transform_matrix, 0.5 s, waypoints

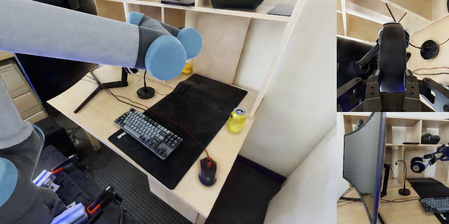R 610 -32 358, 42 81 -41, 3 -47 -88, 35. Camera 98 -471 625, 62 44 -66, 57 -82 -1
matrix: 0.907 0.030 0.420 0.610 -0.359 -0.465 0.809 -0.032 0.220 -0.885 -0.411 0.358; gripper: 0.035

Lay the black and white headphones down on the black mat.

matrix: 0.808 -0.158 0.568 0.663 -0.590 -0.208 0.780 -0.113 -0.005 -0.965 -0.261 0.129; gripper: 0.000
